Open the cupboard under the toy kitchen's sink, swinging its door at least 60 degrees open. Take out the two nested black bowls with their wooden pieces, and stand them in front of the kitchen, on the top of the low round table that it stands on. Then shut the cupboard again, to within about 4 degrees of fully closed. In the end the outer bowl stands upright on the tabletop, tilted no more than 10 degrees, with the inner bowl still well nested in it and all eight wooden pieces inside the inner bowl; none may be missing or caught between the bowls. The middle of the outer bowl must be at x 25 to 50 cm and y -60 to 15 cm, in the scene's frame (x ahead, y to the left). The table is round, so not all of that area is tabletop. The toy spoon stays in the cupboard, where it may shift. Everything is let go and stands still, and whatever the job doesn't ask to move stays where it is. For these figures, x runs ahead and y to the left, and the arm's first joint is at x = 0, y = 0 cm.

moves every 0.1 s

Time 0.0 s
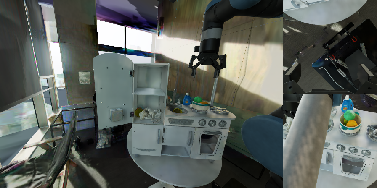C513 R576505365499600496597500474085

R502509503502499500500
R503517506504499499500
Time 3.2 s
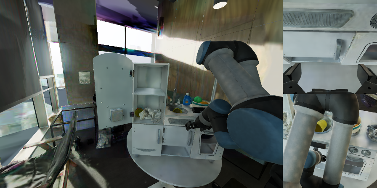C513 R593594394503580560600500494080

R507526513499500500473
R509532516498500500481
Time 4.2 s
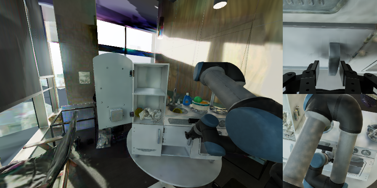C513 R598621410503582557600500494032

hold
hold
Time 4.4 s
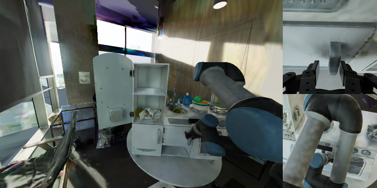C513 R598621410503582557600500494032

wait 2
R497500500
R494500500
R493500497500502500500
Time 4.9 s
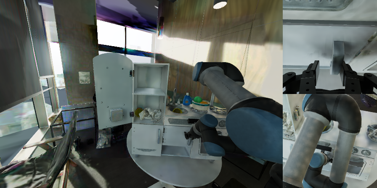C513 R597621409504582557600500494032

R494500494500504500500
R494499486500509500500
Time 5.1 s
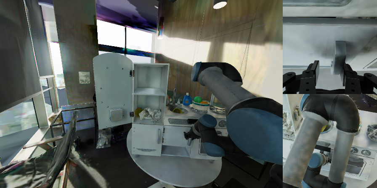C513 R596622409505582557600500492032

R492499480500512500500
R489499474500515501500
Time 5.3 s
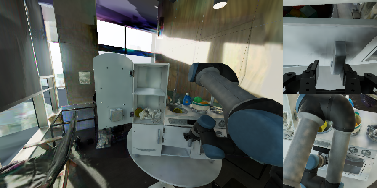C513 R595622405510582556599499484032

R487499473501517501500
R485499471501518501500
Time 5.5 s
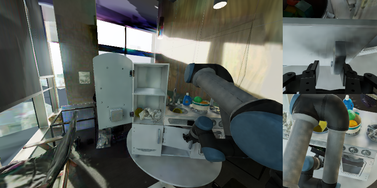C513 R593622399517582554596500471032

R483499472501518500500
R482499474500517500500
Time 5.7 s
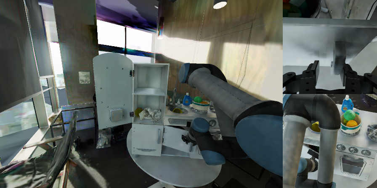C513 R591622394523582552592499460032

R482499476500516500500
R485499482500513501500
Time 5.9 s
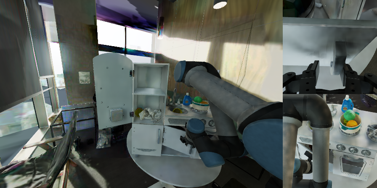C513 R588622390529582549587499451032

R487499487501510501500
R497498491501505501500
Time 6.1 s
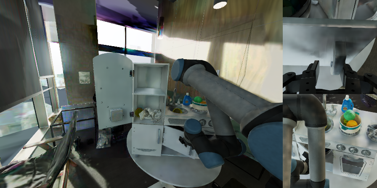C513 R586622387531582548584500446032

R504498492
R507498496
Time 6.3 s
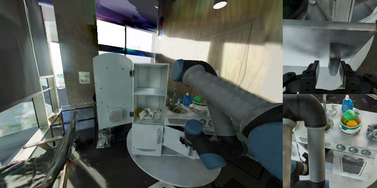C513 R587621386531582548584500445032

R503500499
hold
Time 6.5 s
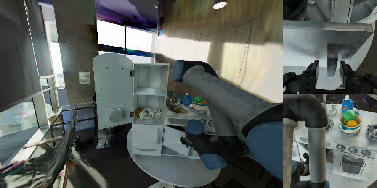C513 R587621386531582548584500445032

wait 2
R499489499498500501500
R499479498496500502500
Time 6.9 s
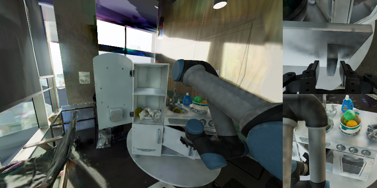C513 R587620386531583547584500445032

R498460497493501504500
R497450497491501506500
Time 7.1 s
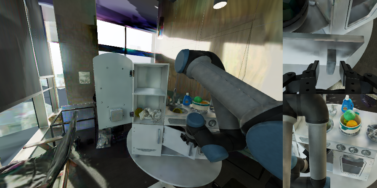C513 R587613385529586543583499445032

R497444501490501507500
R499447504490501507500
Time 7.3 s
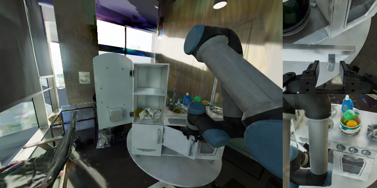C513 R586603385525590537583499445032

R503462518489501508500
R505474529489501508500
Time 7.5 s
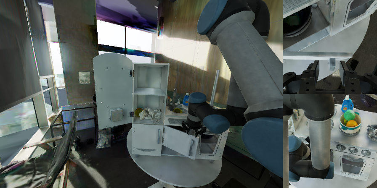C513 R587596388521593530583500444032

R508493542488500509500
R509501545489500508500
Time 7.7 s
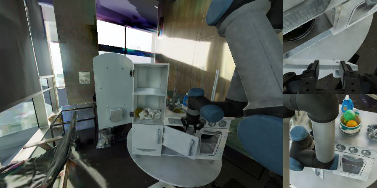C513 R588595395516596523583500444032

R507520533492500506500
R502532518496500503500
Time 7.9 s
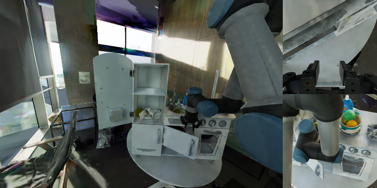C513 R589597401513597519583500444032

R494536496497502502500
R490528486498504501500
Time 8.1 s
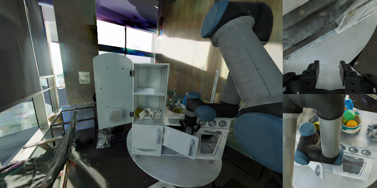C513 R588605400511598516582500443032

R483514474496512503500
R480506470495518504500
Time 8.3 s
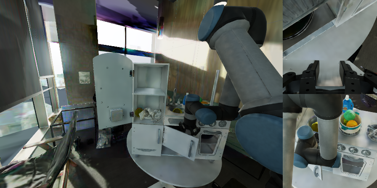C513 R585608396511599513578500437032

R472499465493527508500
R466499463492531509500
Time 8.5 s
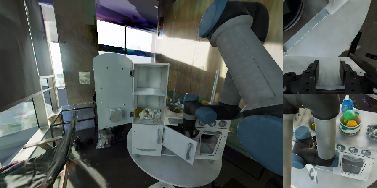C513 R582608391509599509570500428032

R458499465494535508500
R455499468497536505500
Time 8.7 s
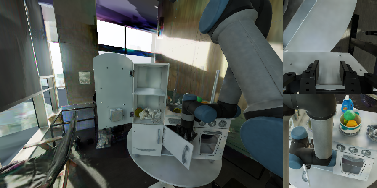C513 R573608383504600502547500412032

R453499475500535502500
R453499479500534501500
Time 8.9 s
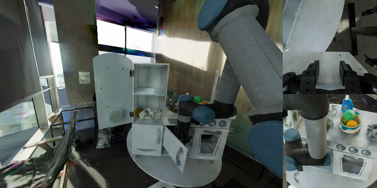C513 R564608379503600501527500404032

R462499487500526500500
R471499492500520500500
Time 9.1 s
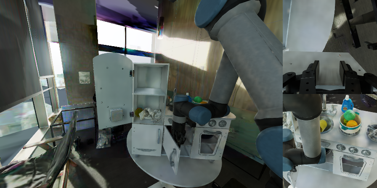C513 R558608376503600500510500401032

R486499498500509500500
R493499500500504500500
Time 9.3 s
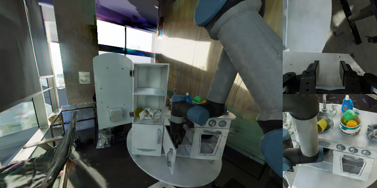C513 R555608376503600500505500400032

hold
hold
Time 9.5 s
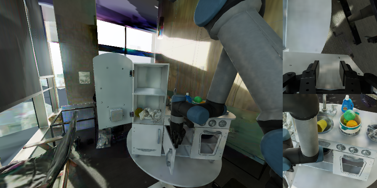C513 R555608376503600500505500400032

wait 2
R504500507502502504500
R508500513504505507500
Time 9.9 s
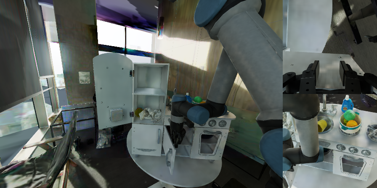C513 R556608377501600501503501400032

R516502522507510514500
R521503527509513518500
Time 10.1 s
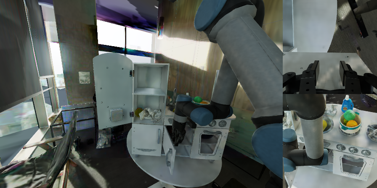C513 R557608380496600504499504400032

R527505533511517524500
R528505535513519526500
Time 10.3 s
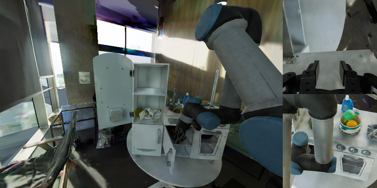C513 R562608386482598512488510401032

R527506533514520528500
R526507530514520529500
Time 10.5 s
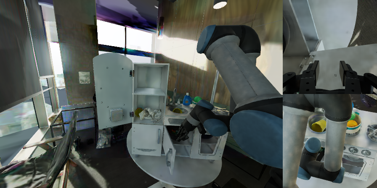C513 R567609393468592524474516405032

R523508526513520529500
R522508524513521529500
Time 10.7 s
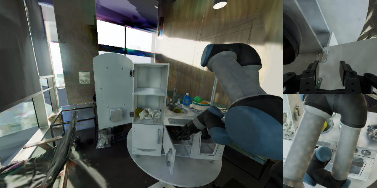C513 R571610398456582537459518411032

R521508522513521529500
R521507523514520529500
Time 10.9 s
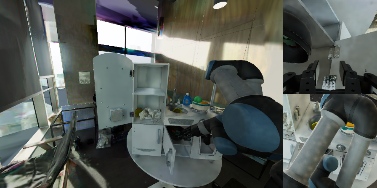C513 R576612403446566553441516421032

R514510524511517524500
R506513526509514519500
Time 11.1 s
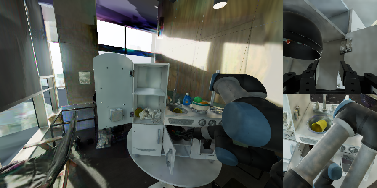C513 R578614408443553563431512428032

R496513522505508511500
R492511517502504506500
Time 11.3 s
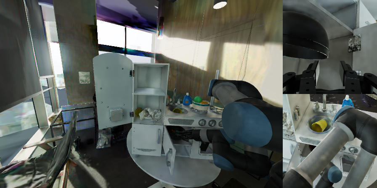C513 R578616412443547567427509432032

R493506508
R497503503
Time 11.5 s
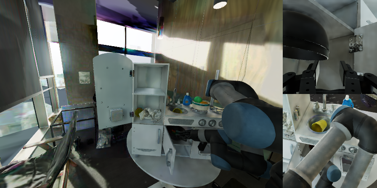C513 R576617414443547568427508432032

hold
hold
R496502506
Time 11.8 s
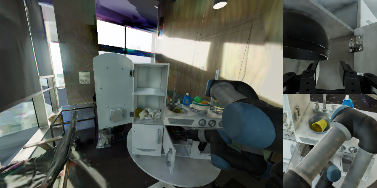C513 R576617414443547567427508432032

R493504512
R487509520
